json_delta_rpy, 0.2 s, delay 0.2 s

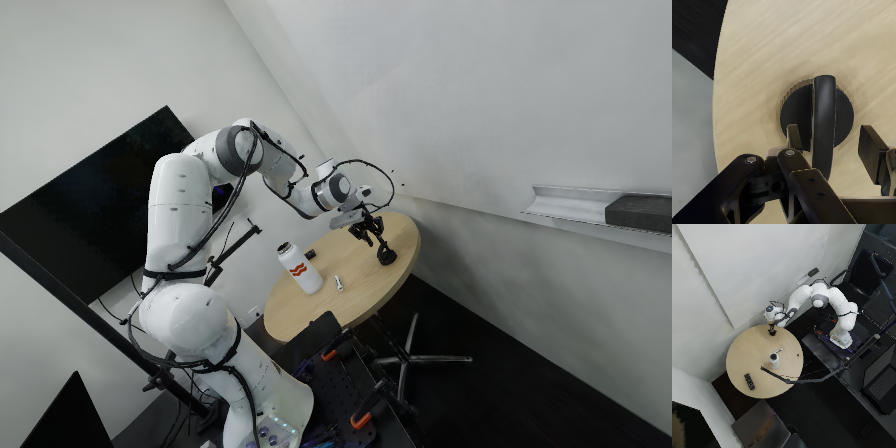R 477 420 95, -1 -2 -100, -66 75 0, 42. Camera 246 -612 647, 13 92 -36, 78 -32 -53

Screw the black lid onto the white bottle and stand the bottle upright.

{"arm": {"position": {"x": 0.0, "y": 0.5, "z": -5.4}, "grip": 0.49}}
